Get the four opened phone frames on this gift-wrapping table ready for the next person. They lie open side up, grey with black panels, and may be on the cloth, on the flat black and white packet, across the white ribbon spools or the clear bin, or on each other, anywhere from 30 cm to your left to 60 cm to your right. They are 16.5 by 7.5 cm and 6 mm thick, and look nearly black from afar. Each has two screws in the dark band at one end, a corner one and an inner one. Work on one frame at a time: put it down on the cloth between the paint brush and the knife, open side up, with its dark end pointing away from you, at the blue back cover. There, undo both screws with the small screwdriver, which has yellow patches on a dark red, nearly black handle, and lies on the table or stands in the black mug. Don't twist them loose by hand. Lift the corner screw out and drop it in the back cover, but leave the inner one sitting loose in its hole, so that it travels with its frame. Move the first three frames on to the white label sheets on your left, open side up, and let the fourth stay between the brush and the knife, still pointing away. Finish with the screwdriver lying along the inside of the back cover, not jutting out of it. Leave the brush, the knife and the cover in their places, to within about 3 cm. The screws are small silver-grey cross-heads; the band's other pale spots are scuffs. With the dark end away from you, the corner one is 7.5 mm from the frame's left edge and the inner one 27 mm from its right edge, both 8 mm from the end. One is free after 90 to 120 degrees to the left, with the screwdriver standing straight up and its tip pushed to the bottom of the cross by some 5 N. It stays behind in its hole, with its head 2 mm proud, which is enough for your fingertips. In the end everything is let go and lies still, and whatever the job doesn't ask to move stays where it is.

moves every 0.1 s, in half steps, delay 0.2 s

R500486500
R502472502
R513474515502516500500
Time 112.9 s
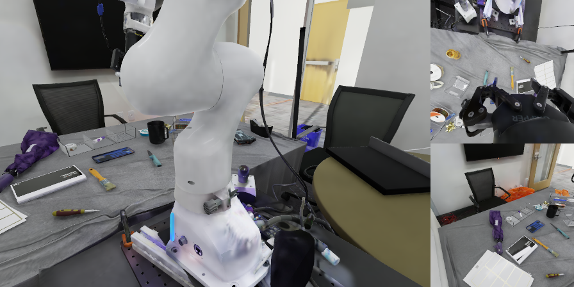C522 R436530433493595469428474436088e496428354

R529480525502530498500
R560504551504562498500
R585526576506588498500
R606548597510612496500
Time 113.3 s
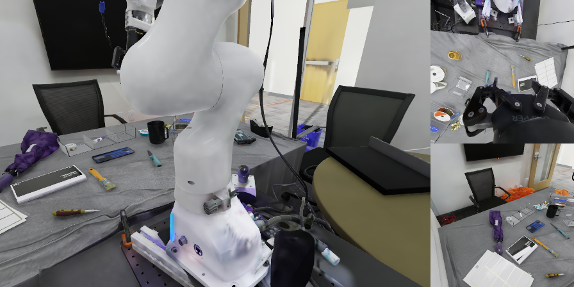C522 R438529437491595470421475444088e496428354

R615564603510626496500
R617570605508634494500
R615574607506636494500
R613576609502638492500
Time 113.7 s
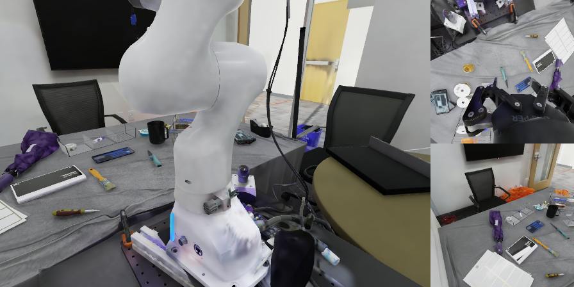C522 R456536454481597485402480496088e498429356

R613578613500638492500
R613578615498638490500
R615580617498638490500
R616578623494638490500
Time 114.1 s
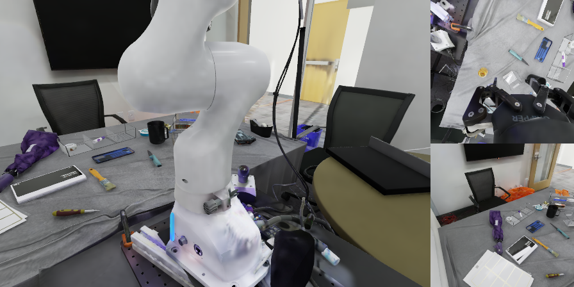C522 R474547470481598501421484559088e496430363

R618578628494638492500
R620578634492638492500
R622580638490638492500
R622580640488636493500
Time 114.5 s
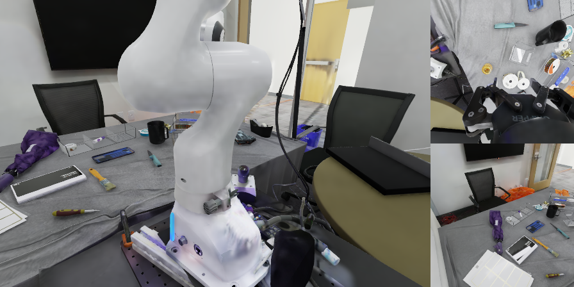C522 R492557485490599510477488597088e492434377

R622582642488636495500
R624584642488636497500
R624586638486636499500
R614580631486628501500
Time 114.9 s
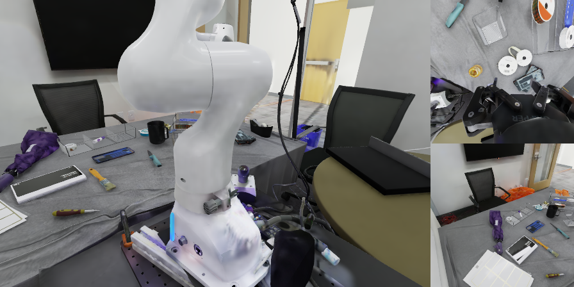C522 R510567503499600509544492589088e488445396

R606576625486620503500
R585576608488600505500
R568578591490582506500
R541586566494554504500
